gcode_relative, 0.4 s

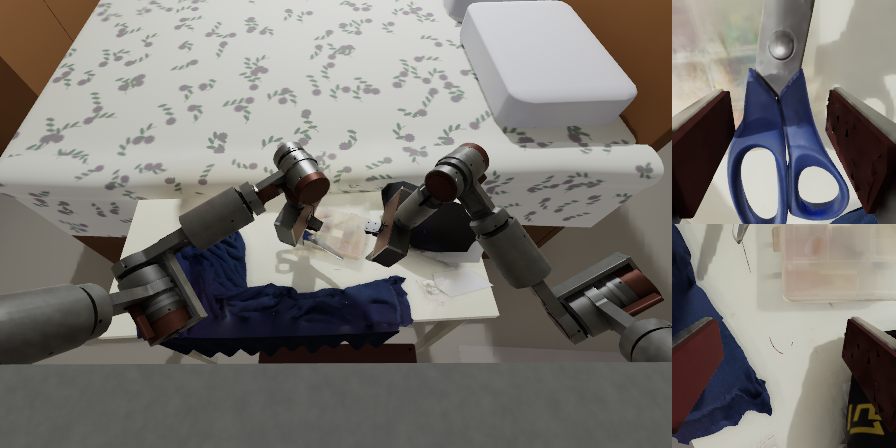R 421 -93 119, 9 29 -95, 96 -30 1, 61. L 481 89 73, 0 0 -100, -92 39 0, 43. Base. Head 0 60. Camera 66 0 827, 51 0 -86, 0 -100 0

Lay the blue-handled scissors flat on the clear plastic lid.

T1 G91 G1 X0.0 Y0.0 Z0.0 A0.0 B0.0 C0.0 S59.5
T2 G91 G1 X14.3 Y-19.8 Z0.1 A0.1 B-0.1 C0.2 S0.0
